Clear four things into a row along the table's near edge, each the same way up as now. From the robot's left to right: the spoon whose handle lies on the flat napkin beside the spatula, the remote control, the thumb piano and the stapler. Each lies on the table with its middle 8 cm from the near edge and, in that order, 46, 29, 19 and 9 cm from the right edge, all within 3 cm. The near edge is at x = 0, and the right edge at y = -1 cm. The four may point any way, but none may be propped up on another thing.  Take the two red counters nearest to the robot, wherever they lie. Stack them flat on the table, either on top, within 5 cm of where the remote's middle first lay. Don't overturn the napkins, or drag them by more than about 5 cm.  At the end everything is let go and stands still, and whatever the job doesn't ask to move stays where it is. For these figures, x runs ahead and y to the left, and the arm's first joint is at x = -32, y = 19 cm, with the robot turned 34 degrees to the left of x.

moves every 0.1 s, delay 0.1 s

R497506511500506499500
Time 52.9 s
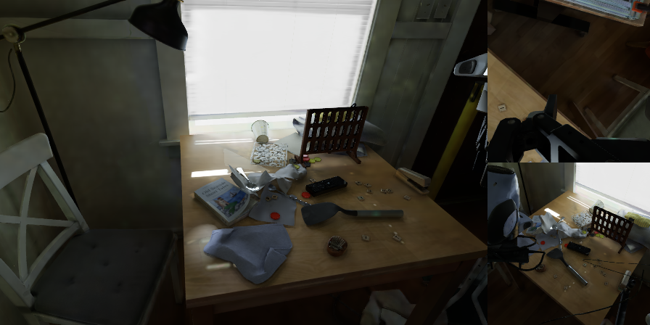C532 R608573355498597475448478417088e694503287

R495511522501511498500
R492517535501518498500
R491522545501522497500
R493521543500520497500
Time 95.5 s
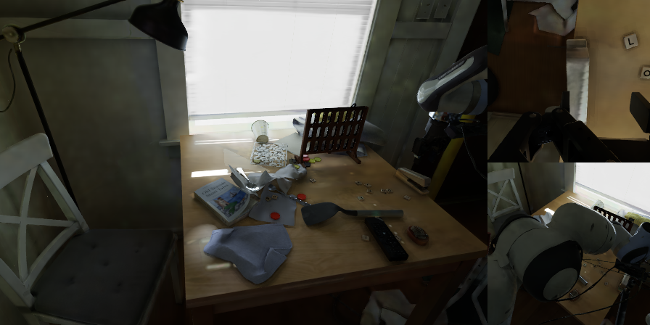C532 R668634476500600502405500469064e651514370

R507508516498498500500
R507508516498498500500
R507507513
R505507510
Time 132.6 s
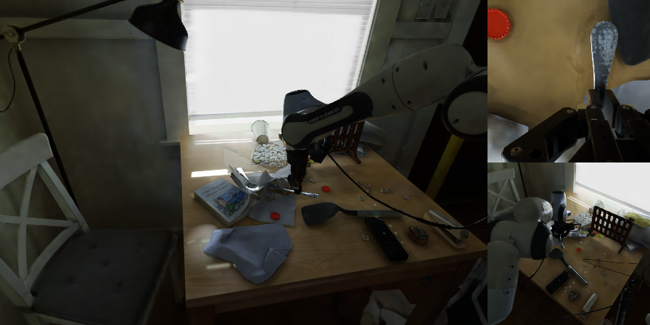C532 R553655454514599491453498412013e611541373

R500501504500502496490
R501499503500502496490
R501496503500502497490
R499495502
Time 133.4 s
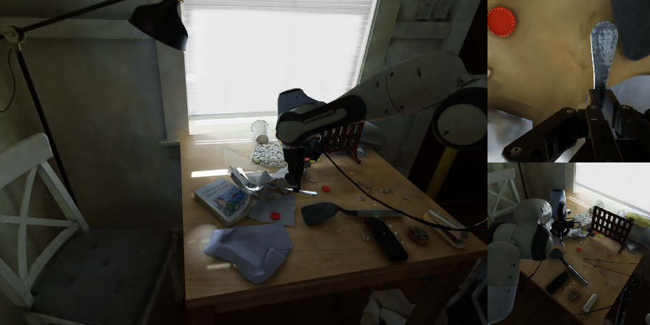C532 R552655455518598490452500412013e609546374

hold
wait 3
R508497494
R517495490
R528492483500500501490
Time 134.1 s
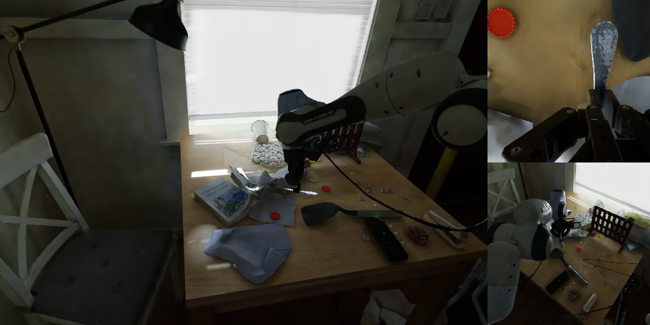C532 R553656455519598490452500412012e610545374

R535488478501500502490
R529488480501499503490
R530484478501499503490
R528483478501498503490
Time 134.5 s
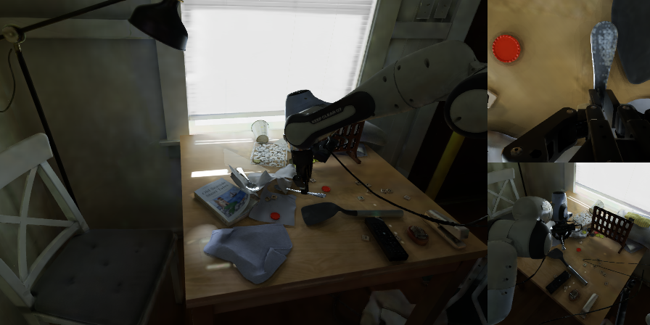C532 R560655452519598490451501413012e612538372

R528484479501498504490
R522487482501498504490
R524481481501497504490
R526475480501497504490
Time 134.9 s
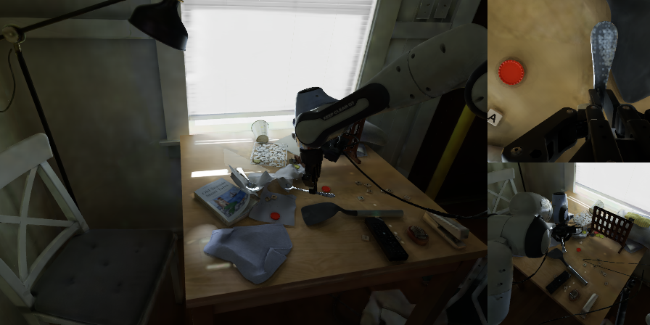C532 R566651449518598491450501413012e616530369

R522478483501497504490
R516483486501497503490
R510490489500497503490
R506496491500497503490
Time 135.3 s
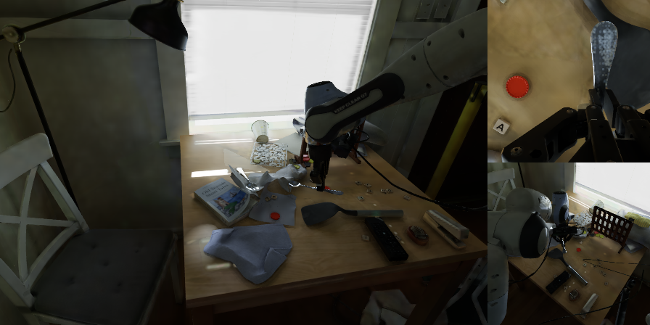C532 R570646446517598491450501414012e619523366

R505499493500497503490
R504499494501497503490
R504499494500498502490
R503498495
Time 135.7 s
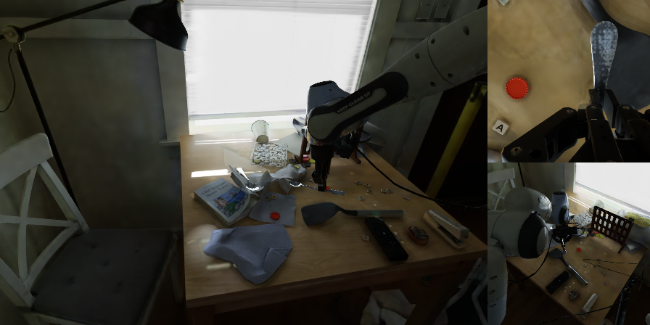C532 R571646445516598492451501413012e620521365

R501499496
R499500498
R498501499
R498501500
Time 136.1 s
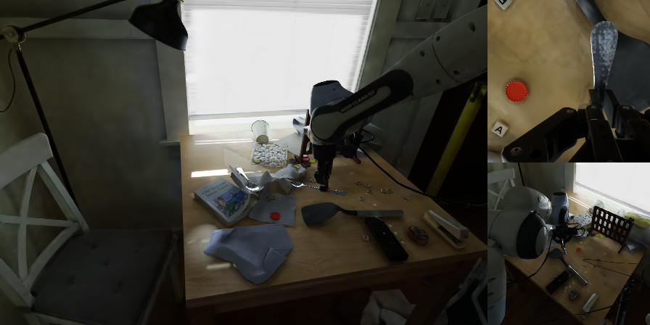C532 R572645444516598492452500412012e621520364

R498501501
R499501501
R499501501
R499501501
R499501501
R499501501
R499501501
R500502490500499501490
R502503479501498502490
R505503465501497503490
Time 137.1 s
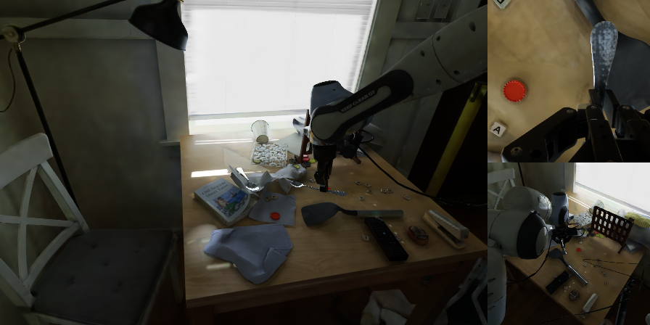C532 R572645443515598492452500412012e621519364

R509501453502496504490
R511498448502495504490
R513495444502495504490
R514495443502495503490
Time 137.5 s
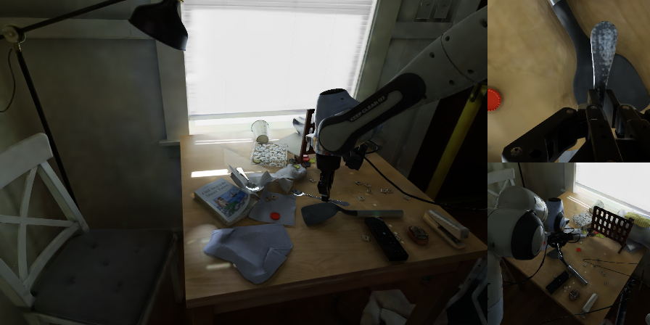C532 R572648433512599493455499411012e623514360

R515495442502495503490
R515497442502495503490
R515499443502495504490
R515500443503495504490
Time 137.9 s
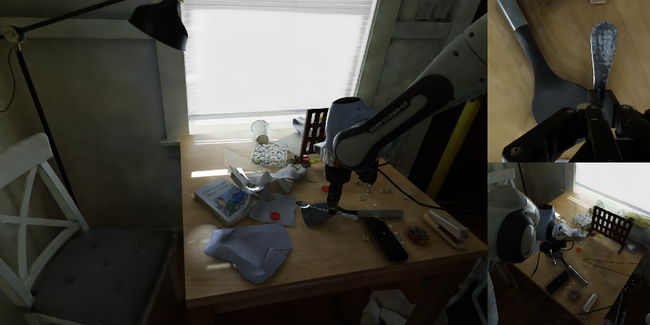C532 R574649419509600495460499409012e627507353

R514505445503495504490
R513509449503495504490
R512511454502495504490
R510509466502496503490
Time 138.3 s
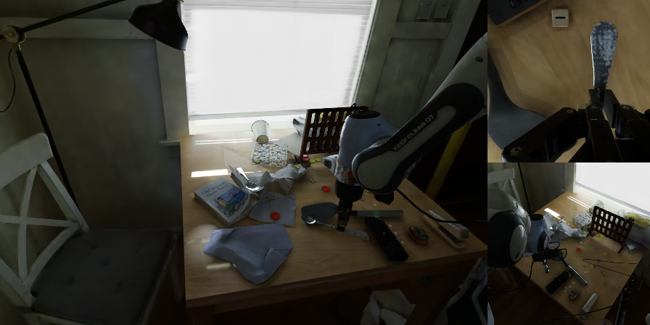C532 R577652404505600497465499407012e630503347

R508511477502497503490
R506512486502497503490
R505513490502497503490
R503514492501497502490
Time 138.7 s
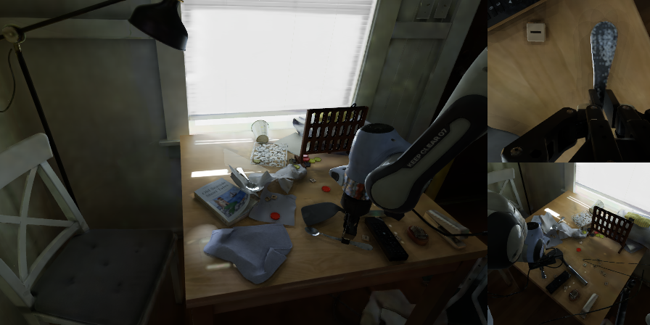C532 R579656397502600499467500406012e630502346

R502512494
R501512497
R500513498
R500513499
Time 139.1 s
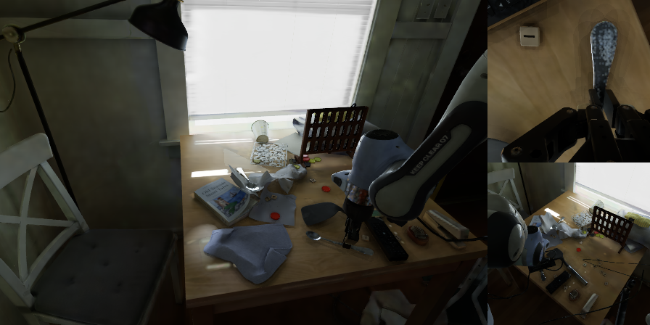C532 R579658396500600500469500405012e630503347

R500514499
R500514500
R500511500
R500509501
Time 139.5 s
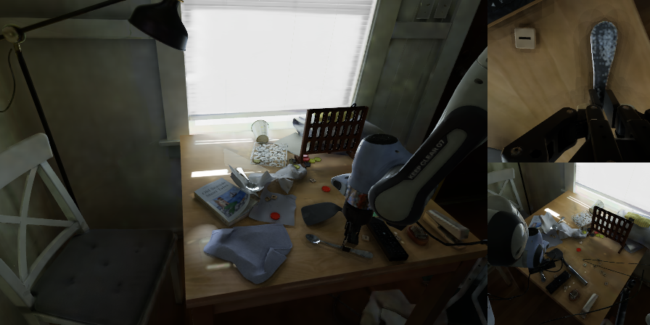C532 R579661395500600499469499405012e628504348

R500506502
R500505502
R500504502
R500504502
R500504502
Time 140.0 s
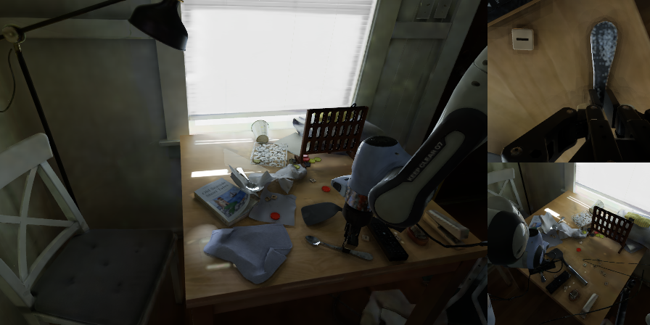C532 R579662395500600499469499405012e628505349

R500503502
R500502502501499500514
R499501502501500500513
R500500501500500500513
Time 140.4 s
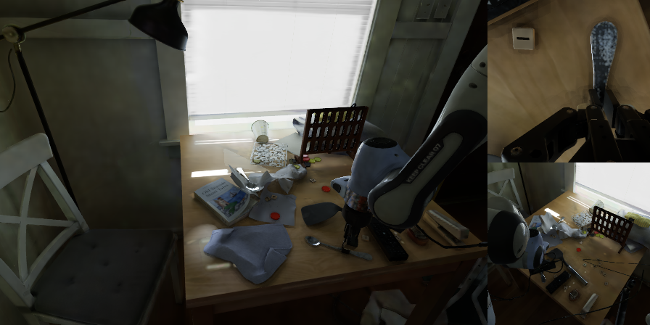C532 R579663395500600500470500405016e627505349

R500500500500500500505
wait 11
R501489500
R501478500
R495460504500506500523
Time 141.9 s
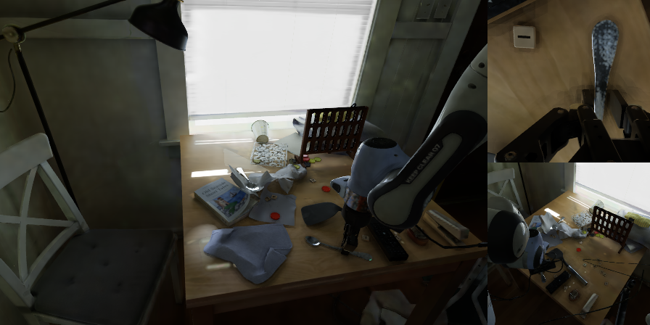C532 R579662396500600500470500405026e627505348

R490444507499511500523
R480445512499515499521
R471452516499516499512
R467465516498515499500
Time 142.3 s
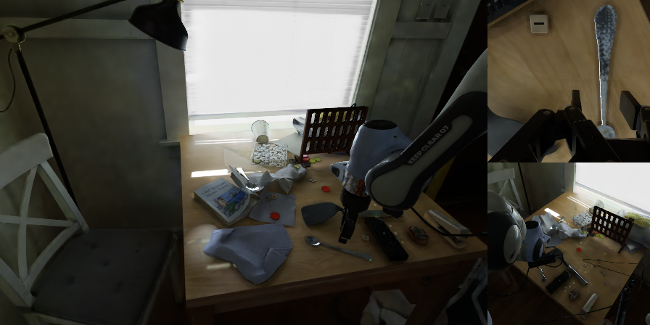C532 R576651400499600501463501407047e631501344

R463479518498513499500
R461488521498513499500
R460495523498512498500
R458501525497512498500
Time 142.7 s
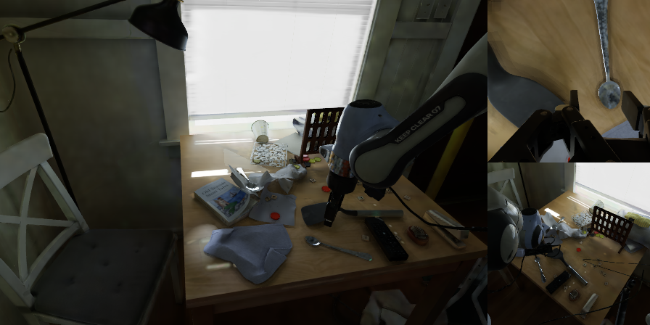C532 R566643406498600502453501412049e630501343

R457503527497512498500
R457504527497512498500
R456504528498512498500
R455504528498512498500
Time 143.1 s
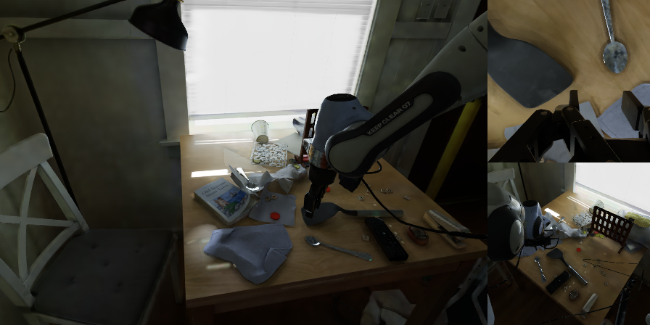C532 R554643414498600502445500416049e624506348

R456503528498511498500
R458505527498511498500
R462506524498511498500
R467507521498510498500
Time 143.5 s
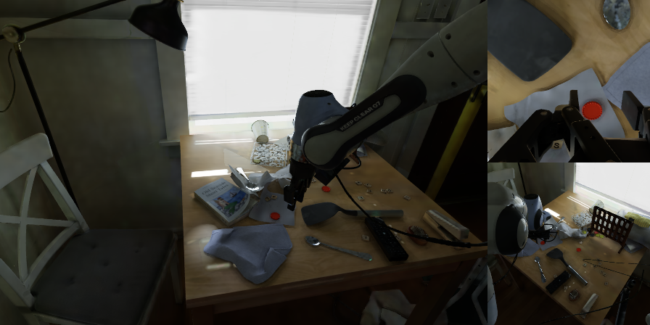C532 R543644422498600502438500421049e617513353

R472507517498509499500
R476505513498508499500
R482505509498508498500
R486505506498508498500
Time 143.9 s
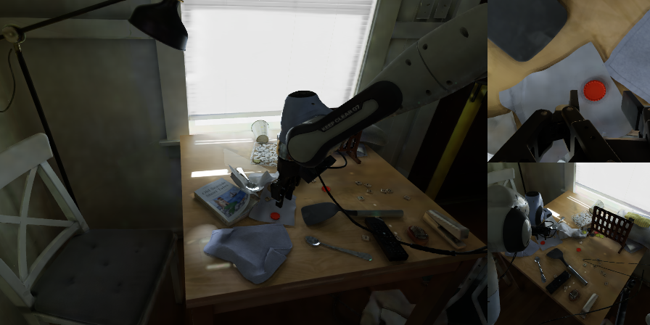C532 R536646427498600502434500425049e612520357

R488505504498508498500
R490505503498508499500
R491505502498508499500
R491505502498508498500
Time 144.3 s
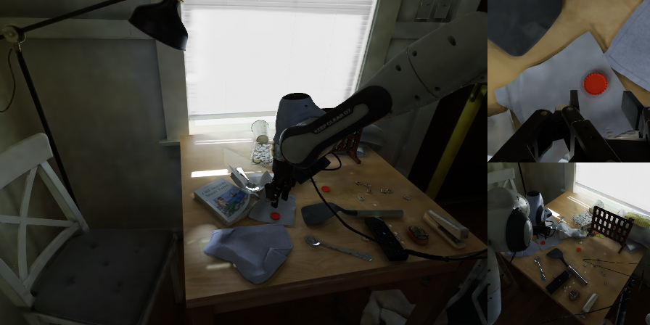C532 R533648429498600501430500428049e610523358

R492503501498507498500
R493501500498505498500
R495499499499504499500
R496497498499504499500
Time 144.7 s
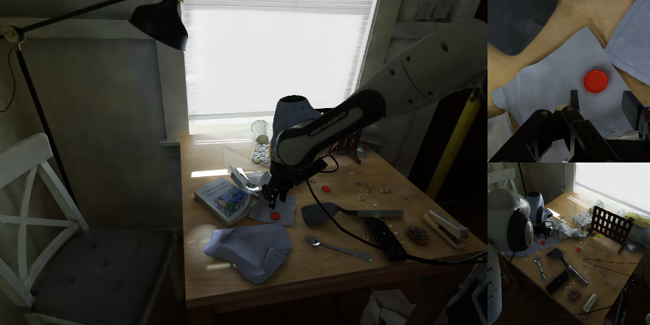C532 R532650430499600501428500430049e609525359

R497496498499504499500
R497496498499504499500
R498497498499503499500
R499498498
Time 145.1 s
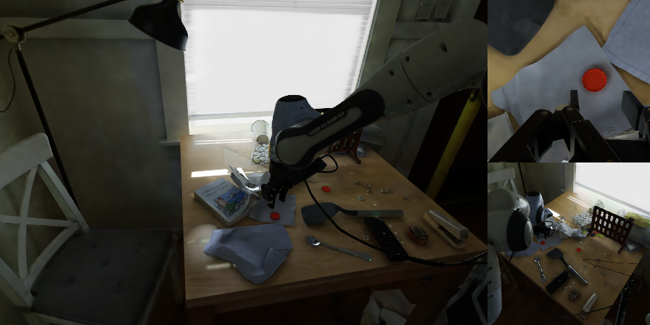C532 R531650429499600501427500432049e608526359

hold
hold
hold
hold
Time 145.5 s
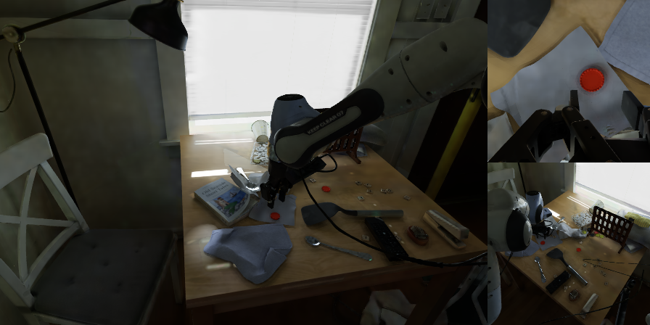C532 R531650429500600500426500433049e608526358

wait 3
R499501501499507500500
R499503501499515500500
R499505502500521500500
R499506502500524499500
R498507501500525499500
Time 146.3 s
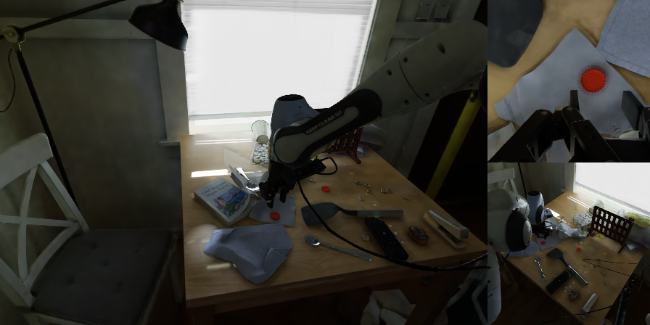C532 R531650429500600499417499444049e607526358

R497507501500526500500
R498507501500525500500
R499507502500524500500
R499514503501517500500
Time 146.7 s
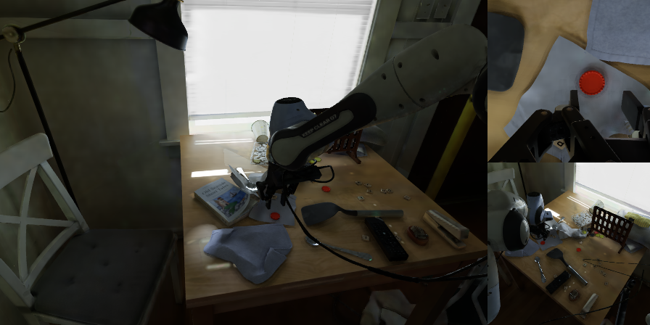C532 R530652429500600499405499467049e605528358

R498522504501510500500
R500529502501505500500
R501532501
R501525502
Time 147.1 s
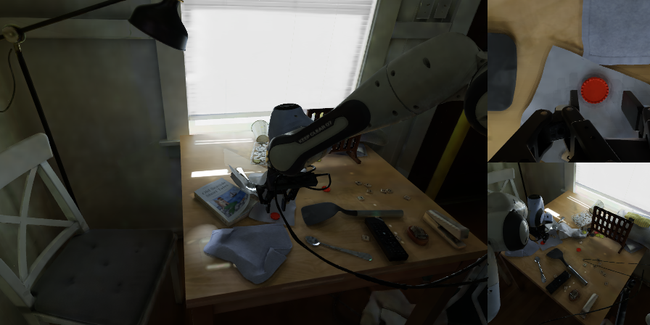C532 R531658428501600498402501478049e603531358

R499515503
R498506504
R497500504502500502500
R497499504502500502500
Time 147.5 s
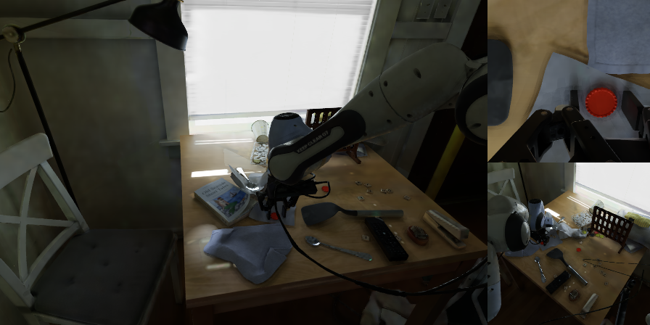C532 R532663428502600498402501478049e602533359

R497500504
R498500503
hold
hold
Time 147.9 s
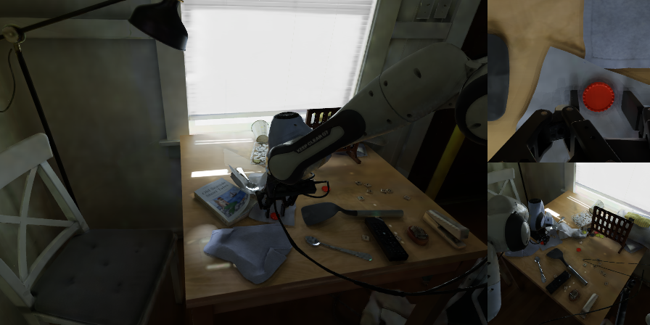C532 R531662429500600499402500479049e602533359

R501502500
R502502499
R502501499500500500460
R502500499500500500460
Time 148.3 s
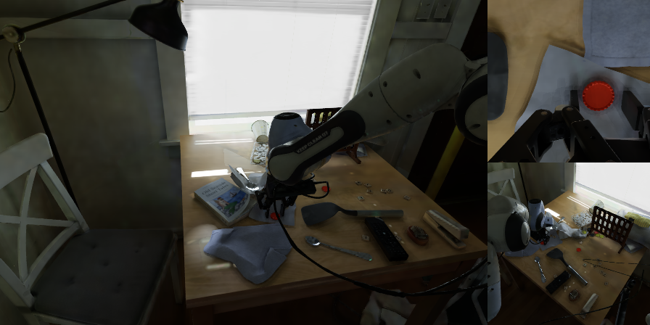C532 R531663429500600500402500479047e602533359

R501499499500500500460
R501499499500500500463
R501499498500500500470
R501499498500500500470
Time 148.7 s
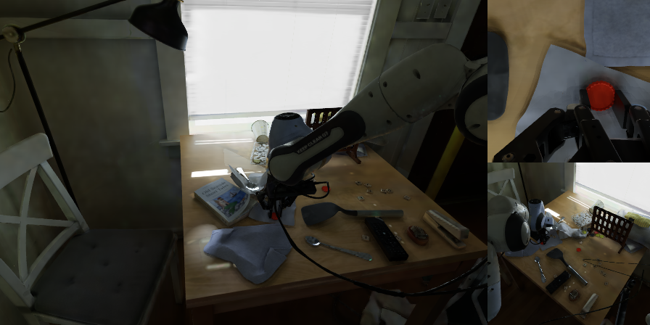C532 R531663430500600500402500479030e602533359

R501499498500500500470
R501499498
R501499498
R501499498
R501499498
R501492498
R501484498
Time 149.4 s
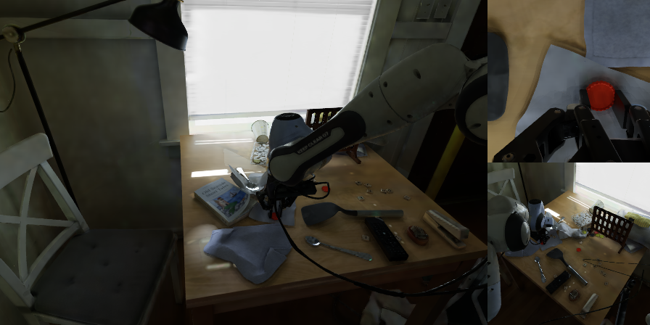C532 R531663429500600500402500479030e602533359

R500475499
R500467500
R502472500
R504481499
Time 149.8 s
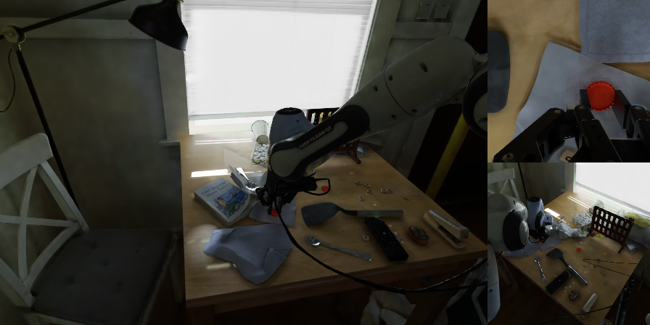C532 R530658429498600501402498478030e603530358

R505490499
R505496499498500497490
R505497499498500497490
R504497500
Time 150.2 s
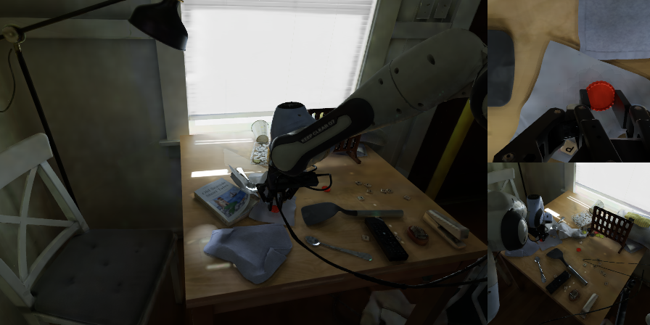C532 R530655429498600501402498479030e604528357

R502496501
R500496502
R498497502
R498499502
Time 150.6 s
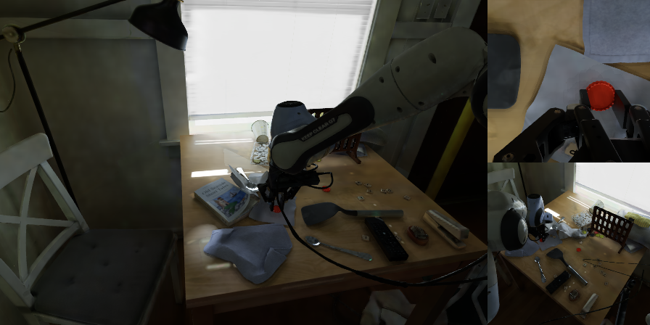C532 R531654429500600499402500479030e604528357

R499500502
R500502502
R500502502
R500502502
R500502501
R500502501
R500502501
R500502501
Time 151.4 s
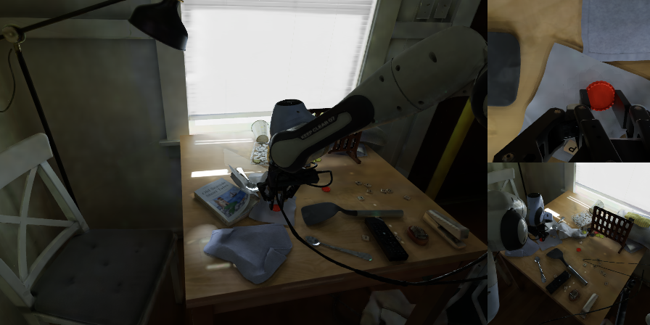C532 R531653429500600499402500479030e604528357

R499502501
R499502501
hold
hold
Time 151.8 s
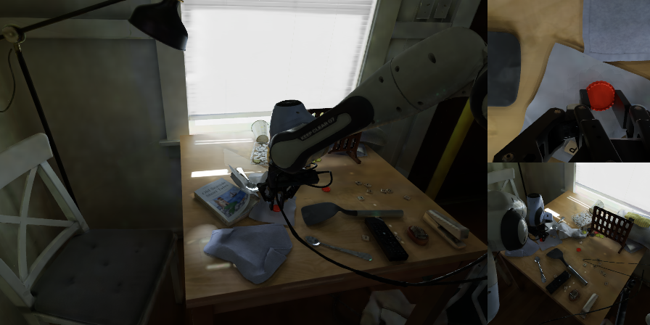C532 R531654429501600499402500479030e604528357

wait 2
R508495507
R516491513
R528490521
R536490526
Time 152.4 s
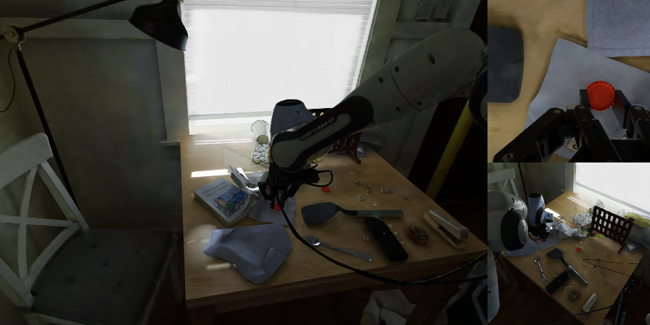C532 R533654431501600500402501480030e604528357

R542490528
R544491527
R544492525499497501490
R544493522498497502490
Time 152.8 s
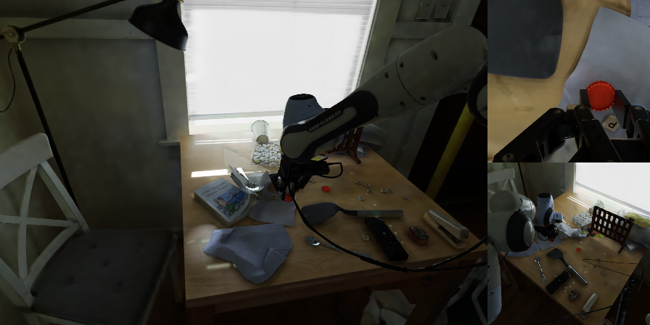C532 R543653442501600501402502481030e608528361

R533494512498497502490
R533494512498497502490
R533494513498497502490
R537494517498497502490
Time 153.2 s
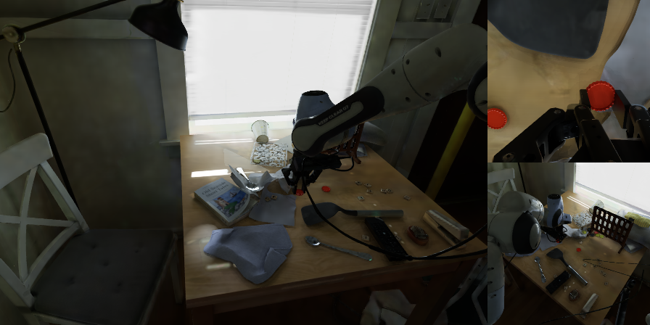C532 R553652450502600501402502481030e612528364

R531494512498498502490
R532494513498498502490
R532495515498498503490
R536495518498497503490
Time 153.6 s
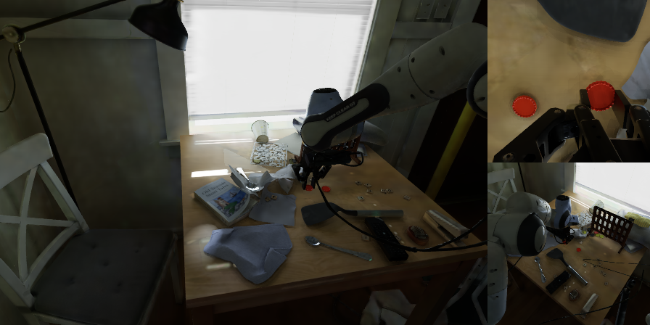C532 R563652457502600501402503481030e615528367

R528495514498497503490
R529498516498498503490
R528500517498498503490
R527503518498498503490
